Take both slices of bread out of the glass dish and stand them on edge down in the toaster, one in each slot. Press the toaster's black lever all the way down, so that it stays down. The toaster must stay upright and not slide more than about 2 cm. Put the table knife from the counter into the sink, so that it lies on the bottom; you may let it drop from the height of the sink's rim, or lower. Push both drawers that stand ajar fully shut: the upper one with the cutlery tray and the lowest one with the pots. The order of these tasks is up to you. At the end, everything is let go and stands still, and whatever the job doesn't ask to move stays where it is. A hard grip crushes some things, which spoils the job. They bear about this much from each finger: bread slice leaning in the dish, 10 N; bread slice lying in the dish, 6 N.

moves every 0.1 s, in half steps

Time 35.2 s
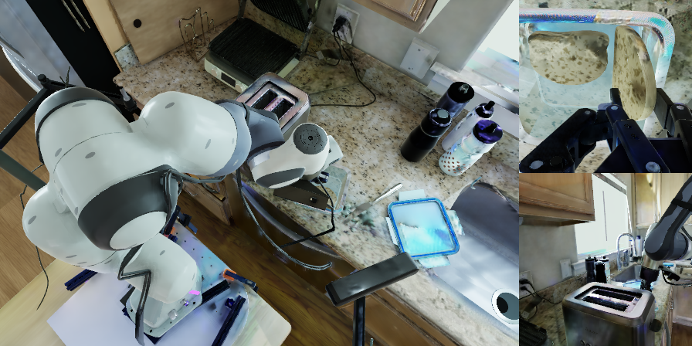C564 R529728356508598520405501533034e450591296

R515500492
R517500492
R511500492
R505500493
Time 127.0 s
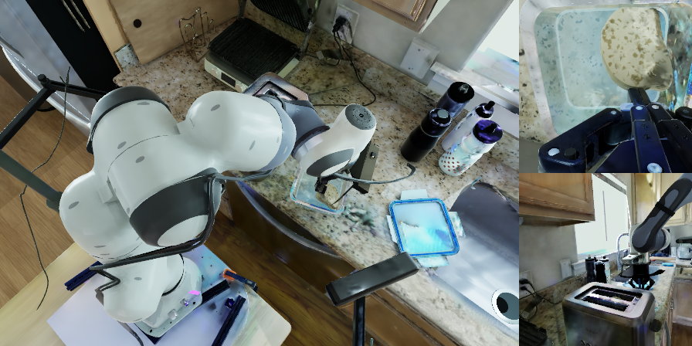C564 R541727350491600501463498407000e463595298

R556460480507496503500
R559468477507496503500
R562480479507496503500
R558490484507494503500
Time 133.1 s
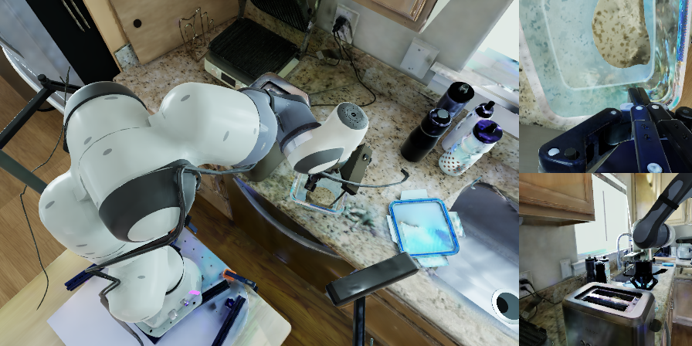C564 R533724351489599503456498410000e455593299

R484500512502476498500
R482500513502474498500
R488498512502480498500
R491498509502488498500
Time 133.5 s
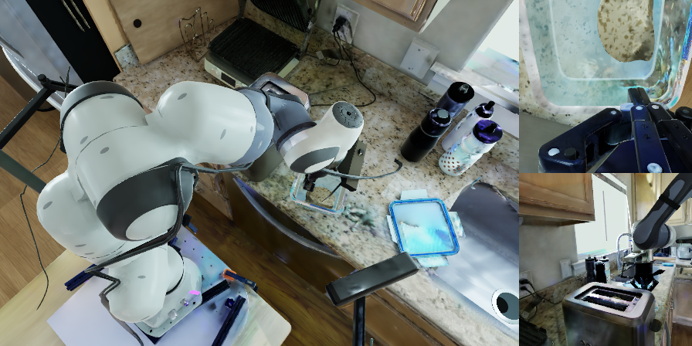C564 R531725351489599503466499406000e455593299

R495496509502494498500
R497496508
R497496508
R497496508
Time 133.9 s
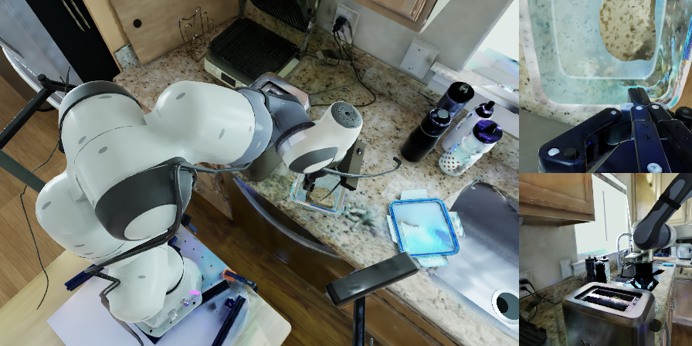C564 R531725352489599503468500405000e454593299

R497496507
R499498504
hold
hold
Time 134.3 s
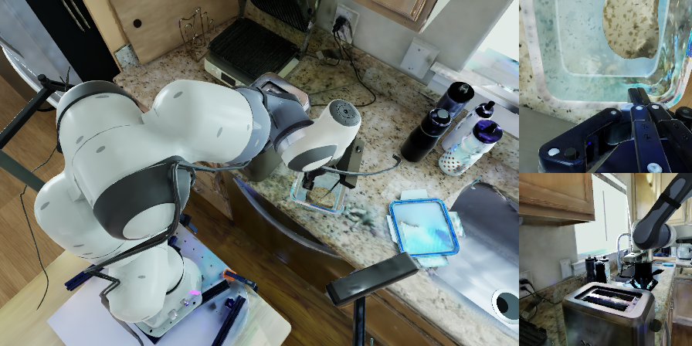C564 R530724353490599503468500405000e454592299

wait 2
R498510500503500508500
R496522501505500518500
R494536501508500527500
R496550501509500537500
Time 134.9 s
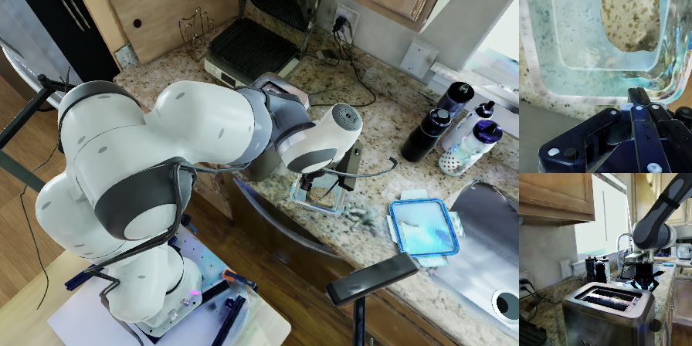C564 R528726352484599506468501405000e455593299

R503566504511500537500
R511578508511500535500
R516584512508500527500
R516580512505500521500
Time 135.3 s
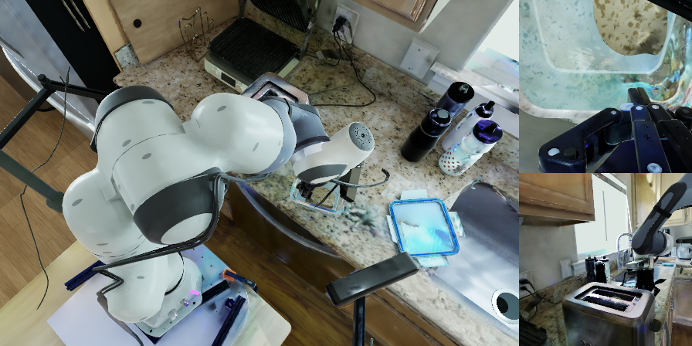C564 R527735352472596510468500405000e465596299

R516562512504500514500
R518548512501500508500
R517538508
R517530506
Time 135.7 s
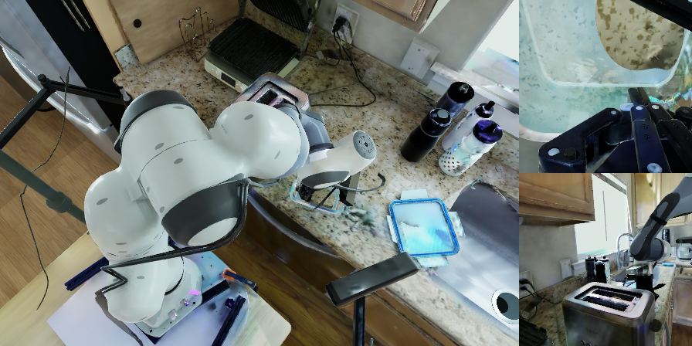C564 R527740353469594511468501405000e472599300

R517528504
R517526504
R518526501
R522524501497498494500
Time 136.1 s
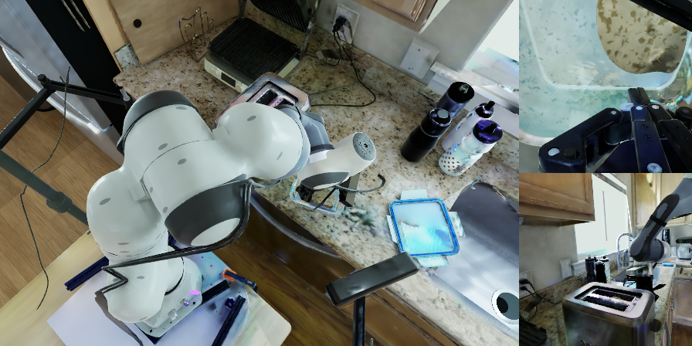C564 R527741353469594512467501405000e472599300

R526524498494498487500
R530524496489498477500
R525522490484498472500
R519518489484500472500
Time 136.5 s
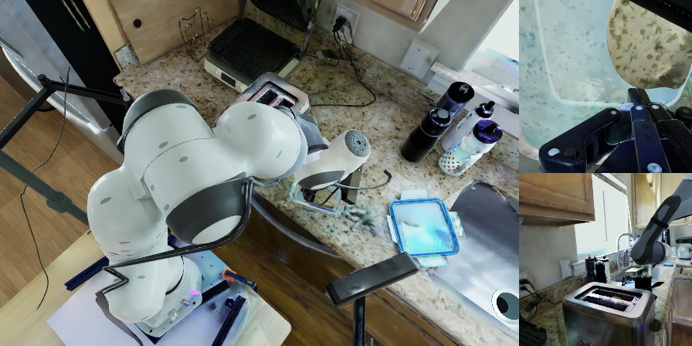C564 R532743353480597510469503405000e472599300

R512512488484502472500
R504506487487502480500
R498504486488502488500
R498502488491502495500
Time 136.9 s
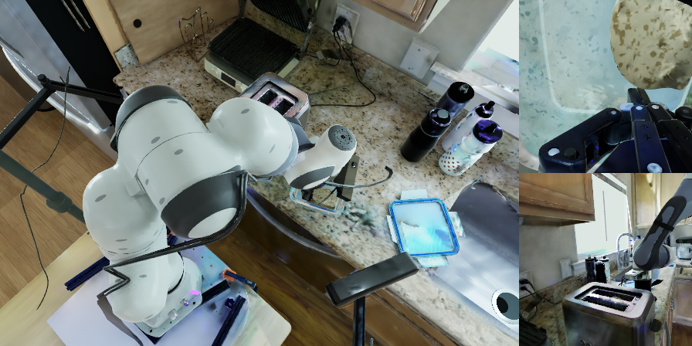C564 R532744353489599506470503405000e470599302

R502502488492502497500
R505502489493502497500
R505504489493502497500
R503504490493502497500
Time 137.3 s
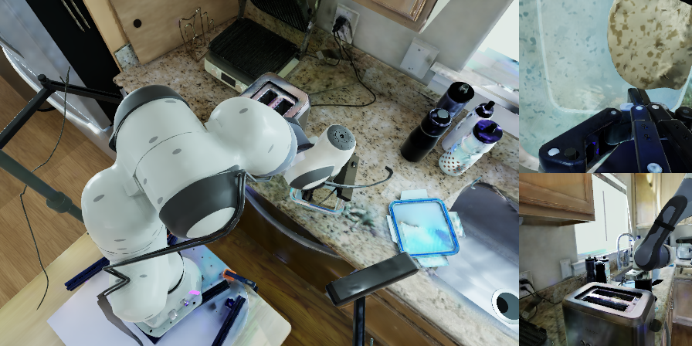C564 R532744353489599505470502405000e470598302

R501504492494502499500
R499502496
hold
hold
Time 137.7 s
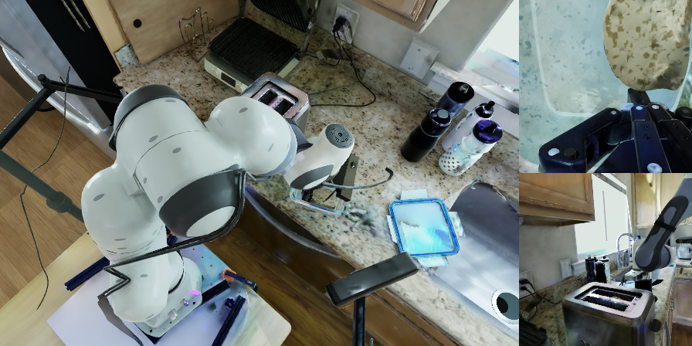C564 R532745352490599503469500405000e470598302

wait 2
R502500498
R506500497
R508500497
R512500496
R510498499
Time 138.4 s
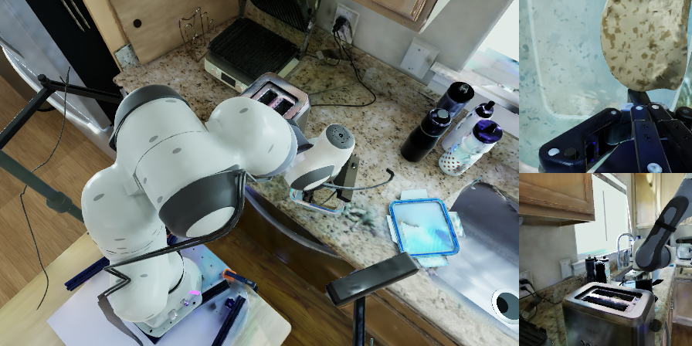C564 R533745351490599503469500405000e470598302

R510496501
R510480503
R512464502
R516444500
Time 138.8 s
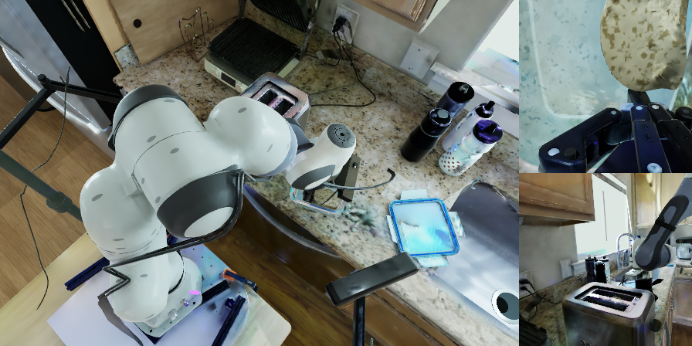C564 R533744351490599503469499405000e469598302

R520428499
R526422496
R531422493
R541428492
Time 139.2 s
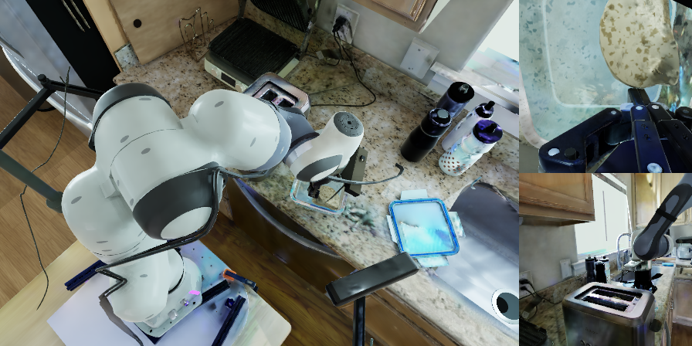C564 R536733350491600500468497405000e463595300

R549436491507500503500
R557448490507498503500
R561456489509498505500
R567466488509496505500
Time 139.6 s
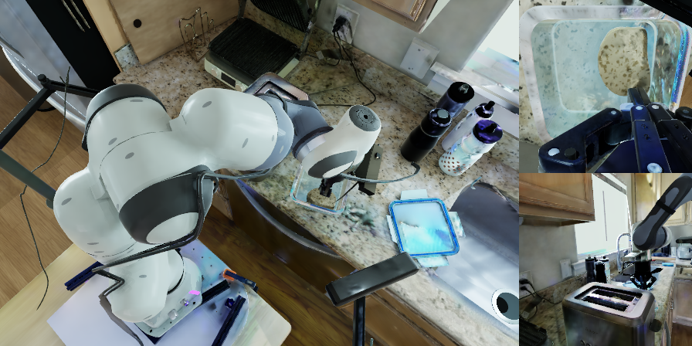C564 R544725347493600500466498406000e461595299

R571474488507496507500
R571486490507494507500
R570498494507494507500
R559508500507494507500
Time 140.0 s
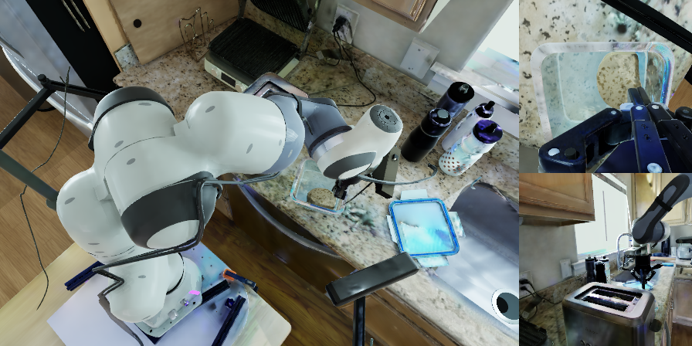C564 R552720343493600501466499406000e463595298

R551508501505494507500
R547500501505492505500
R539484503505492505500
R533472503505492505500
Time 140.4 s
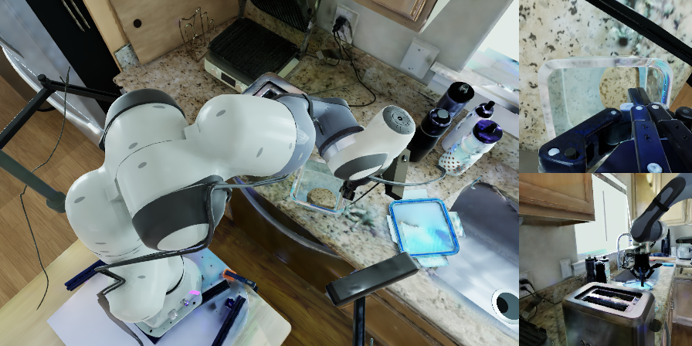C564 R556718343492600502465499406000e466596298

R525478505501538506540
R519488505497582507540
R511498506493620507538
R507502509491636507526
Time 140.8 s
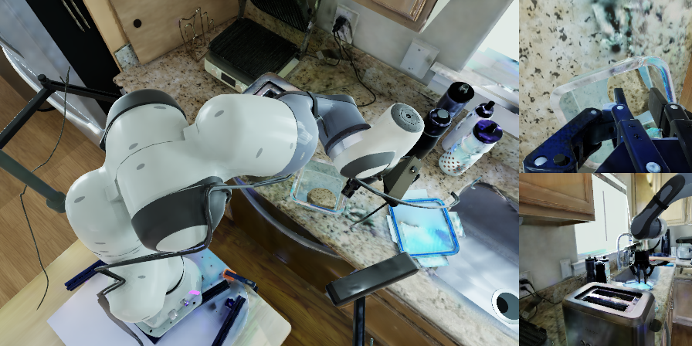C564 R558716341492600501430495428032e466596298

R504504514491642509514
R504502516493644507500
R504502516493646507500
R505502518495646507500
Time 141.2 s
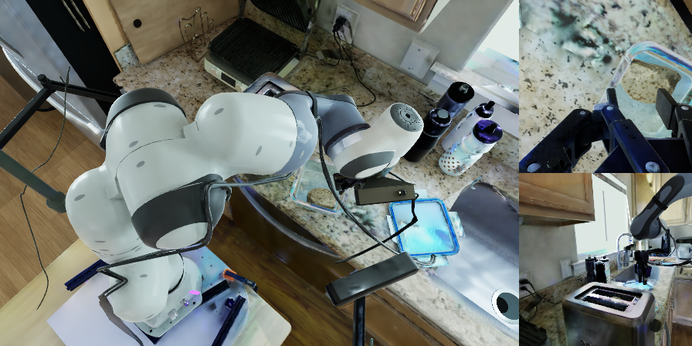C564 R558716341492600499400492497040e466596298

R505502518499602506500
R505500518503558506500
R507500517507526505500
R507500517509512505500
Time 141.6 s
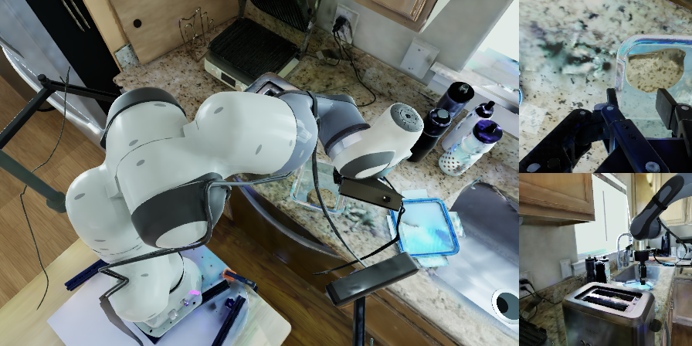C564 R558716341492600499405492530040e466596299

R507500517509506505500
R505500520508504503500
R504502516507502503500
R504504512
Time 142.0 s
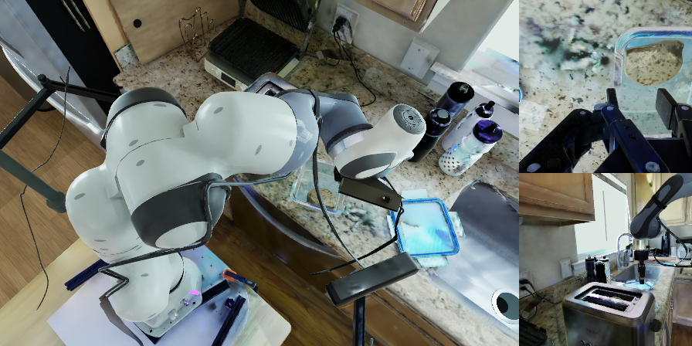C564 R558715342491600502406491532040e466596298

R503506508
R505506503
R504508501
R504506501
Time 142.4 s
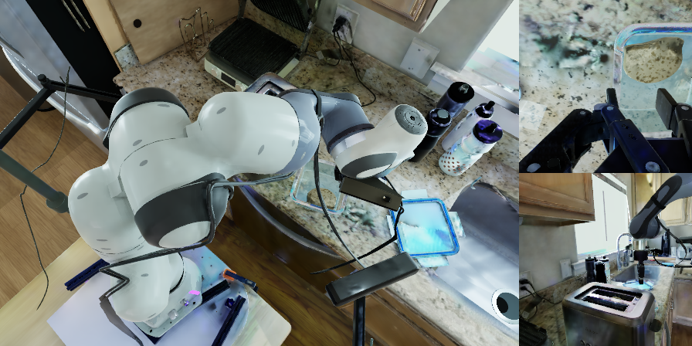C564 R559716343490599503406490533040e467597299

hold
hold
hold
R498496498
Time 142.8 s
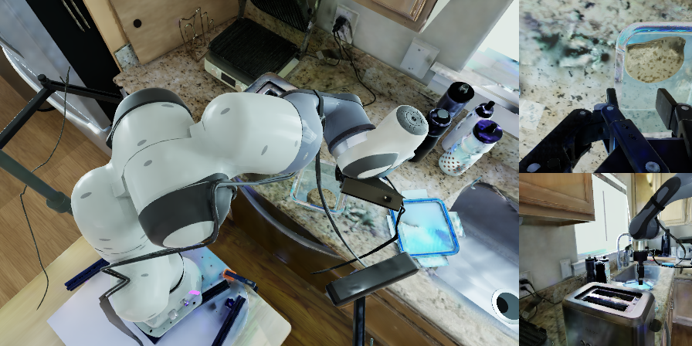C564 R559716344490599504406489532040e468597299

R498498498
R498498498
R498498498
R498498498
R498498498
R498498498
R492500499500490500460
R486502502502480500460
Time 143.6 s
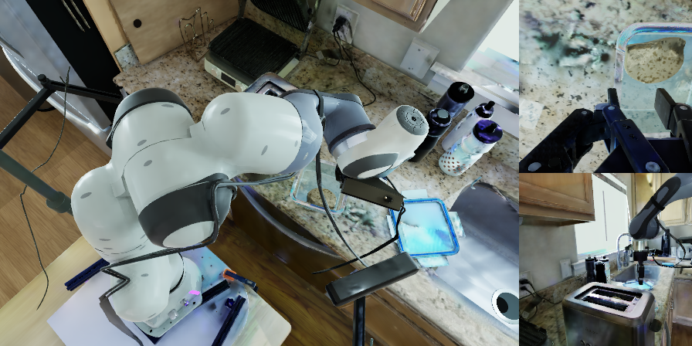C564 R559716343490599503405489529030e468597299

R476504503504468499462
R467506507506460499477
R457508508508454499492
R453510509508452499500
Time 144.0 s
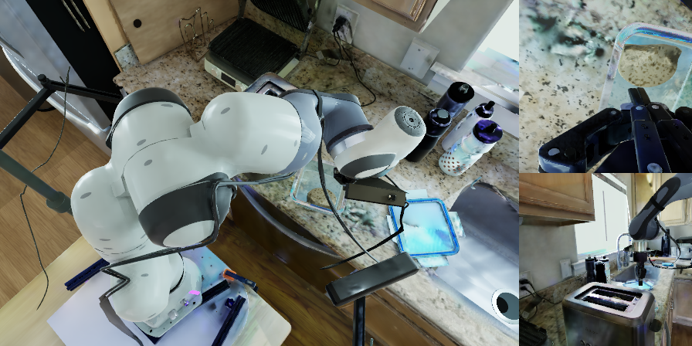C564 R556718345488599505401487509000e467597299

R451508507508450497500
R452506507510450497500
R452504505509450495500
R456504504509450495500
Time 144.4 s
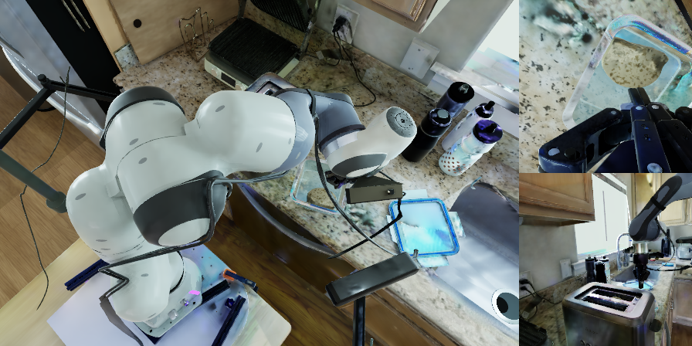C564 R551719347485599506403486482000e466596299

R456506504509450495500
R456508504509450495500
R456508504509450495500
R458508502509450493500
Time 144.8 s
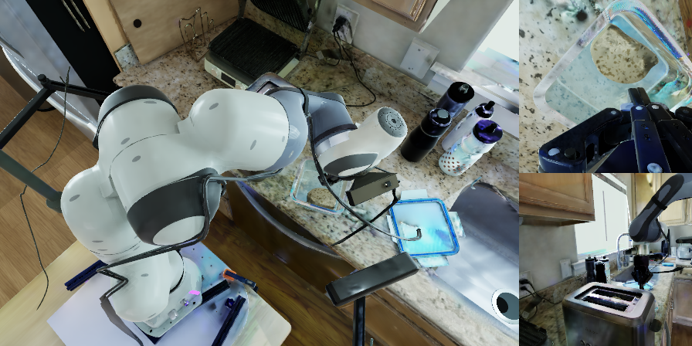C564 R545720348483598507411487456000e464595299

R458508502509450493500
R458506502509450493500
R456506502509450495500
R458506502509450495500
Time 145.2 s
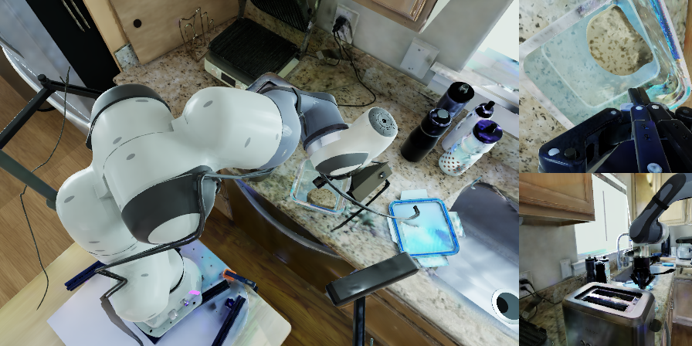C564 R540722350481598507426491433000e462595299

R458508502509450495500
R458508502509450495500
R458508502509450493500
R456508502509450493500
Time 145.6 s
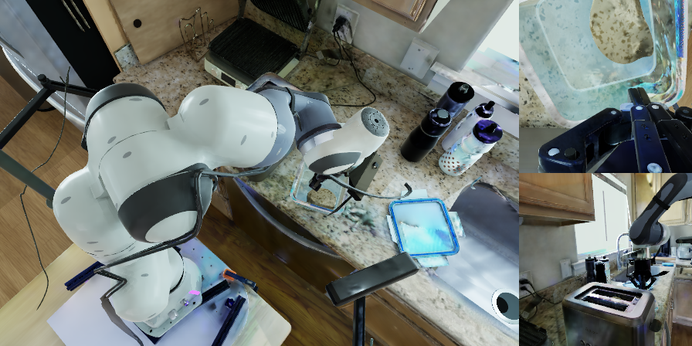C564 R535723351479597507447495415000e461594299

R458508502509454493500
R460510502507456493500
R469530498505468493500
R477548497503480493500
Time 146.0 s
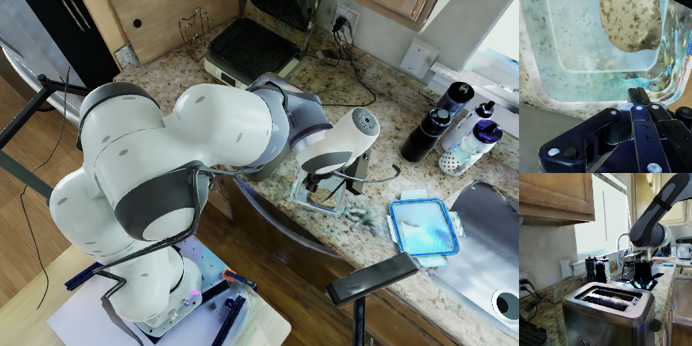C564 R530726352478597506466499406000e460594300

R485566496501490494500
R492578497501494496500
R496564501
R500564502
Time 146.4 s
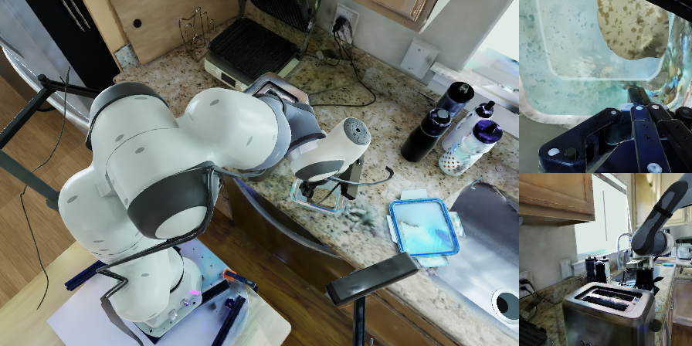C564 R529733351479597507468500405000e462595300

R502556502
R502552502
R502546500
R502540500
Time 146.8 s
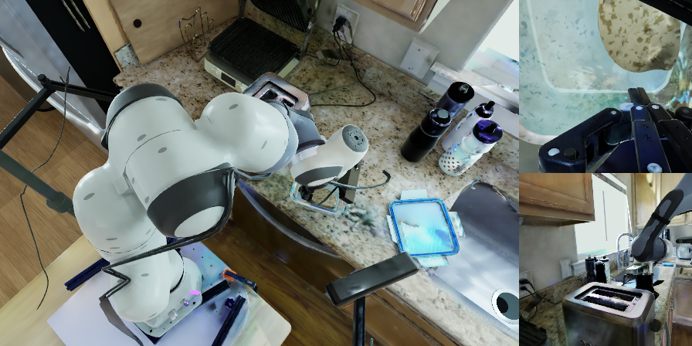C564 R529740352478597508468500405000e467597302

R504534497
R506528497497498494500
R508522497497498494500
R509520495497498494500
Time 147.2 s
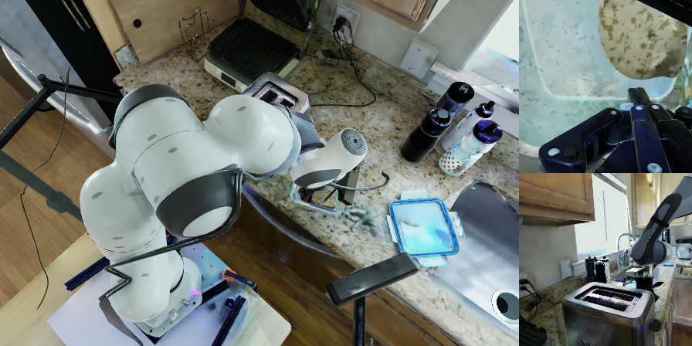C564 R529742352478597508468500405000e469598302

R513516494497498494500
R517514492497496494500
R519514491497496496500
R521512491497496496500
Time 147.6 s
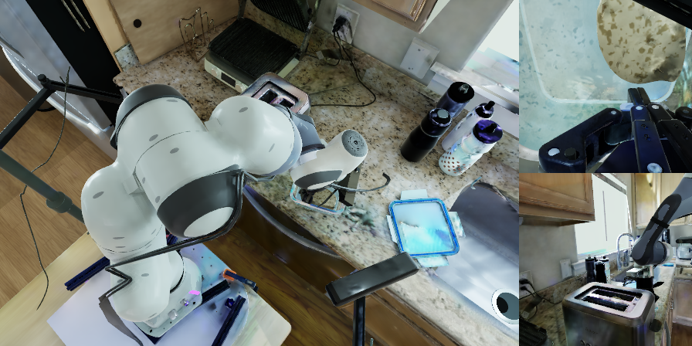C564 R530743351478597508468501405000e470599302

R519512493497496496500
R516512496497496496500
R514512496495496497500
R511512494495496497500
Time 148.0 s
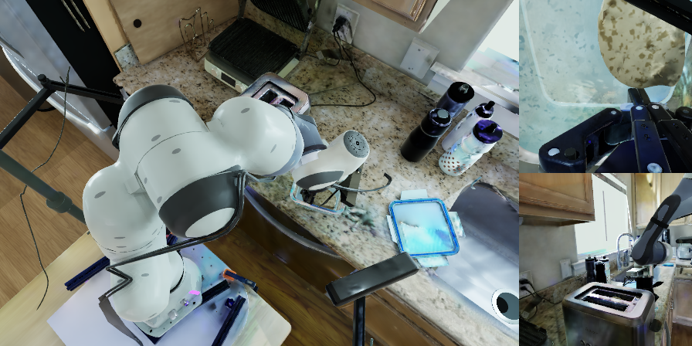C564 R531743351479597508468501405000e470599302

R509512495495498497500
R509512495
R510510497
R508508499
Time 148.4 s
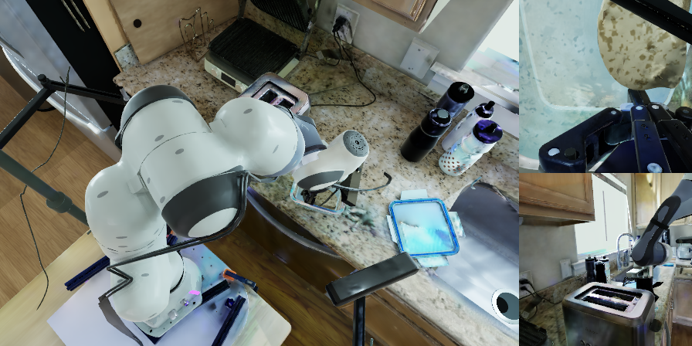C564 R532744351479598507470500405000e471599302

R506504499
hold
hold
hold
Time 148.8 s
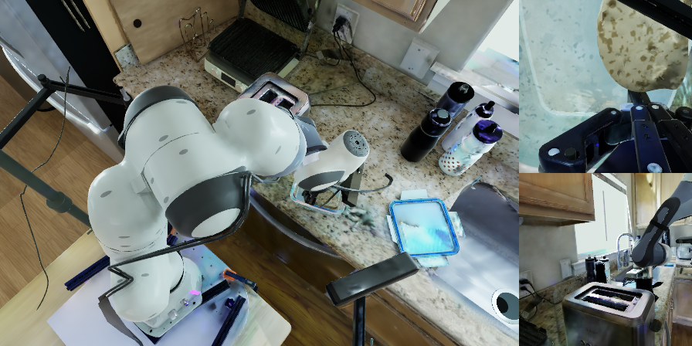C564 R532745350480598506469500405000e472600302

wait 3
R502498500
R508498499
R510498499
R512498496
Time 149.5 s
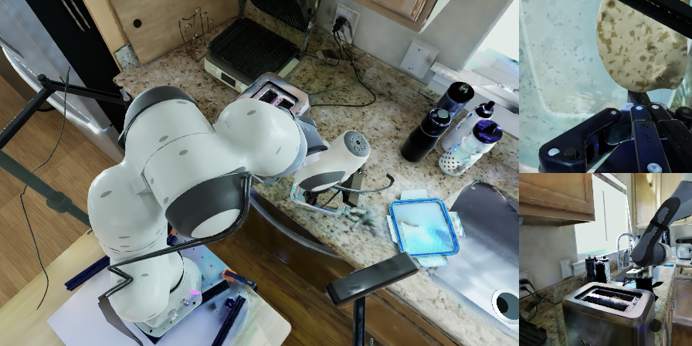C564 R533744350480598506468500405000e472600302

R510498497
R508498497
R506482499
R504466499
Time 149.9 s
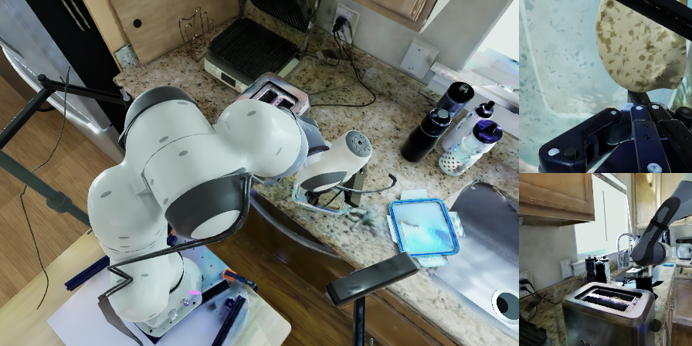C564 R535744350481598507468500405000e472600302

R508448497
R507430493
R512418488
R518414485
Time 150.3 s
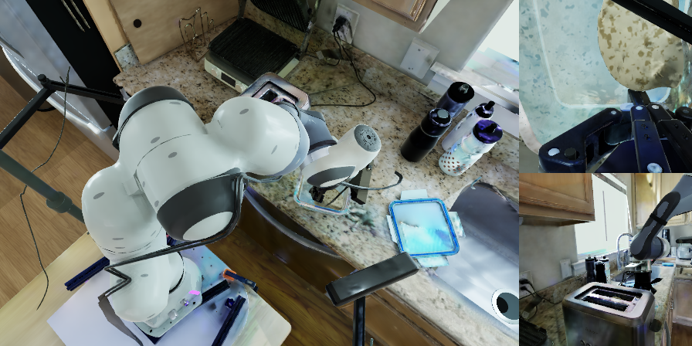C564 R538737350480598506468500405000e470598301

R526418482
R534424481
R541436478
R549446475
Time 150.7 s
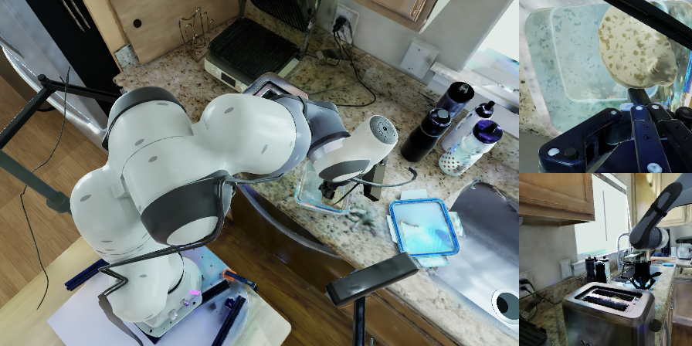C564 R544727348481598506466500406000e467597299

R555458472500494502500
R557468474503492504500
R557480478503492504500
R556492482503492506500
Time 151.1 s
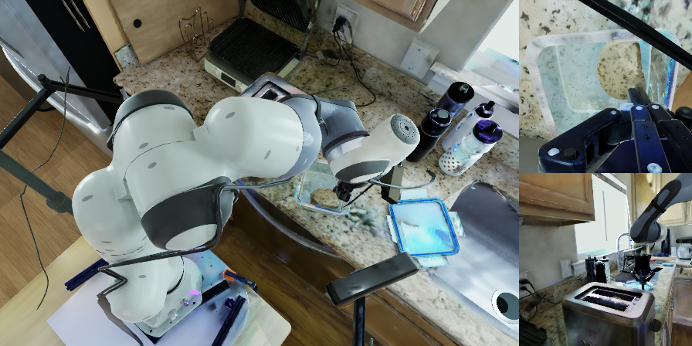C564 R553721343483598506465500406000e469597298

R543500488503492506500
R535496493503492506500
R527486494503492506500
R518470497503490506500
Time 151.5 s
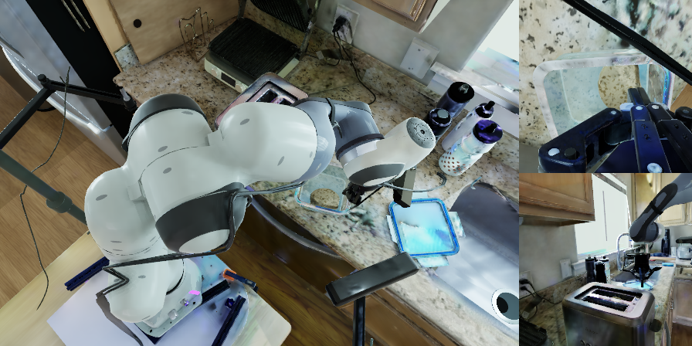C564 R559720342482598506465500406000e473599298

R512456498503490506500
R504464499493534507540
R498476500485580510540
R492486501477616511538
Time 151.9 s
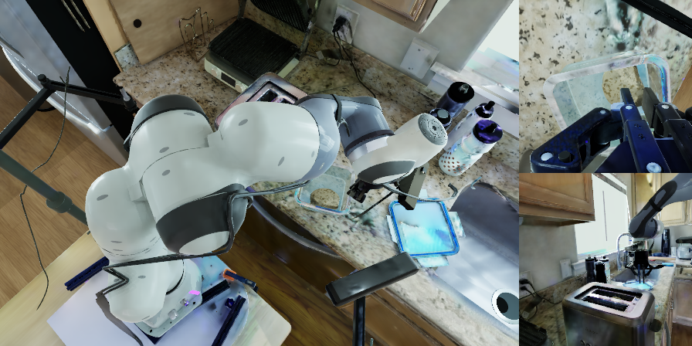C564 R561717341482598506444495417020e473599298

R488492504476632514526
R487492508474638514514
R485490510476642514500
R486490512476644514500
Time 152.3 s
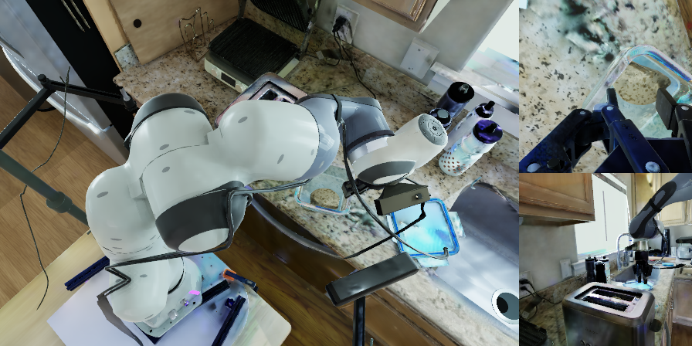C564 R562717340482598504404483477040e473599298

R486488514478644513500
R486488516487600510500
R486488518495556507500
R486486518503524506500
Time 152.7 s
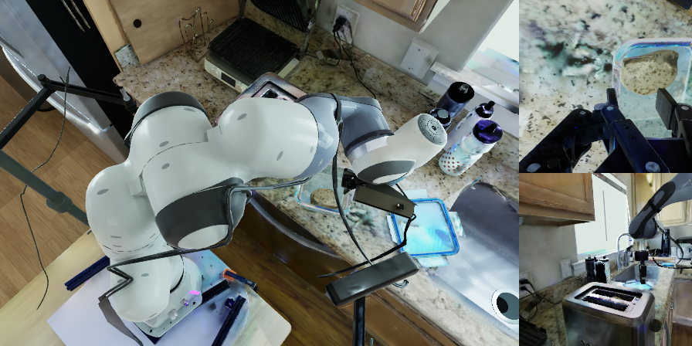C564 R562717339482598503406482528040e473599299

R486486518505510505500
R486486516507506505500
R486488516507502503500
R488488514
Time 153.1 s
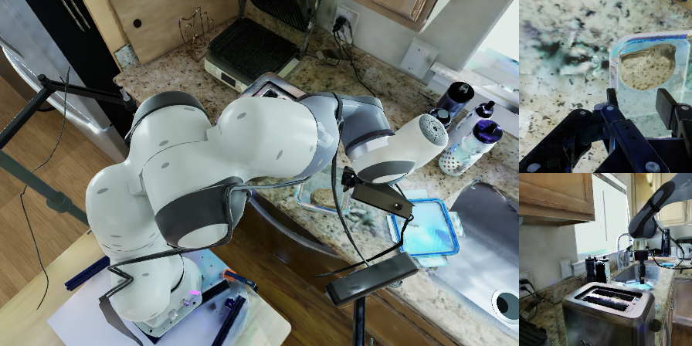C564 R561717341481598505407480531040e472599300

R489490508
R490492503
R494494499
R497500496
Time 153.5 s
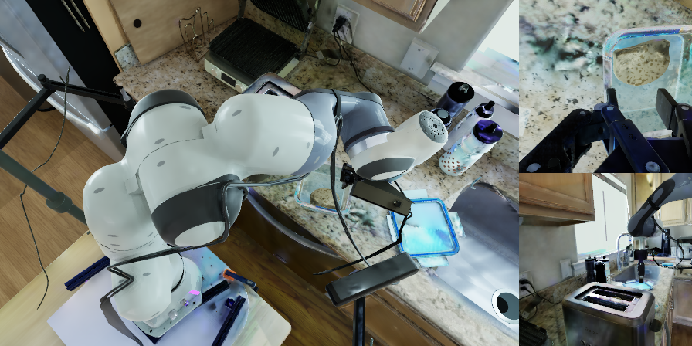C564 R560715342480598506407479531040e472599300

R497502496
R497504496
R497504496
R497504496
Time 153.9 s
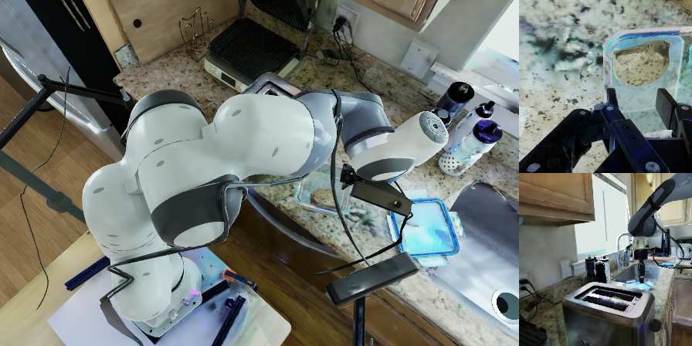C564 R560715342480598506407479530040e471599300

R498504498
hold
hold
hold
hold
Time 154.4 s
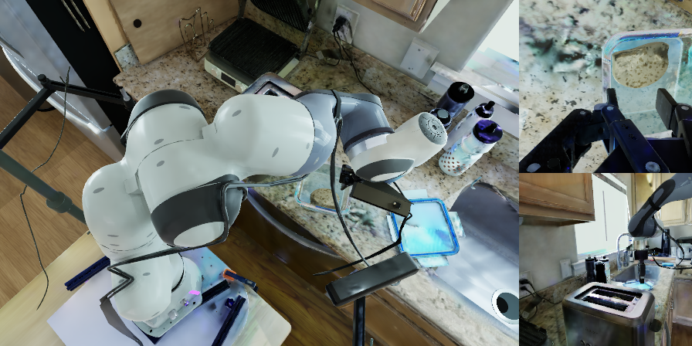C564 R560716342480598506407479530040e471599300

R496502503502492500460
R490504503504482499460
R483506507508468497462
R475508510510460497477
